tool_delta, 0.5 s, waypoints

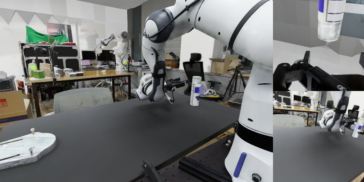R 326 166 980, 93 -25 28, -29 1 96, 88. Camera 358, 0 24 97, 100 0 0

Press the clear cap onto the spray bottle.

done
